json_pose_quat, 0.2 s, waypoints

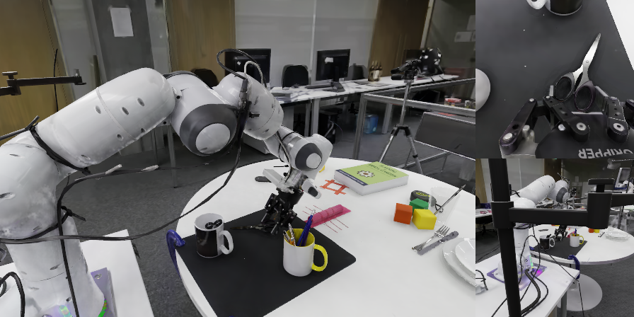R 582 74 15, -55 7 -83, 13 99 0, 65. Camera 123 -579 583, 43 82 -37, 88 -48 -2
{"arm": {"position": [0.582, 0.074, 0.015], "rotation": [0.291, -0.064, -0.954, -0.017], "gripper": 0.065}}

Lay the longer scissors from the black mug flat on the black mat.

{"arm": {"gripper": 0.031}}
